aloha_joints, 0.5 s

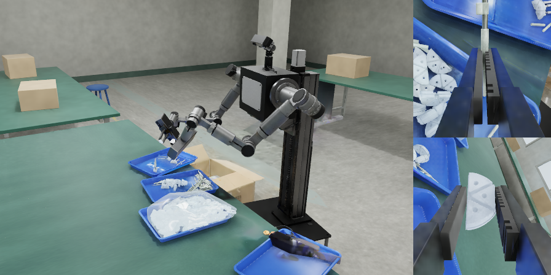R joints 121 -77 -87 -65 86 72 -137, 530 -172 164, 48 86 -18, 54 -12 84, 19. L joints -127 -109 110 -80 -30 95 11, 510 27 142, 9 -65 -76, -76 -54 37, 3. Camera 942 1677 864, -32 -88 -34, -94 34 0
[-2.225, -1.907, 1.914, -1.397, -0.527, 1.659, 0.192, 0.03, 2.117, -1.336, -1.510, -1.130, 1.505, 1.252, -2.391, 0.21]

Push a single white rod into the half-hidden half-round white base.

[-2.133, -2.135, 1.618, -1.343, -0.574, 1.545, -0.350, 0.00, 2.117, -1.336, -1.510, -1.130, 1.505, 1.252, -2.391, 0.00]
